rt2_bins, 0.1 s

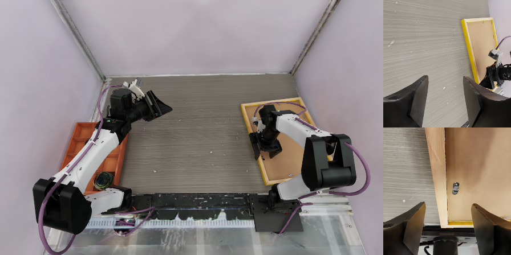R 200 -290 45, -3 -1 -100, 12 -99 1, 61. L 332 136 230, 69 -59 -42, -17 -69 70, 48. Camera -115 14 859, 50 2 -87, 0 -100 -2

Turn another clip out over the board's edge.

0 127 128 126 128 128 128 77 128 128 128 128 128 128 117
